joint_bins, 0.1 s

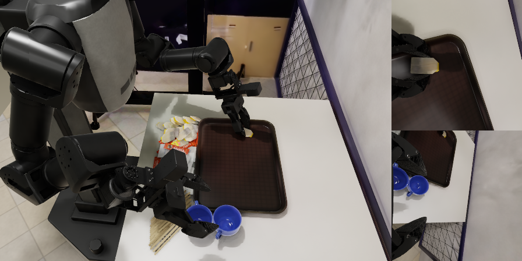R joints 19 -8 -28 -153 19 71 61, 372 -339 234, 77 22 -60, 27 -96 0, 92. L joints -12 8 -15 -106 13 82 2, 472 130 13, 46 -16 -87, -33 -94 0, 40. Camera 360 -681 886, -7 67 -74, 99 11 0

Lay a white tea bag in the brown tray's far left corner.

128 128 128 128 128 128 128 255 129 122 132 126 127 130 133 81
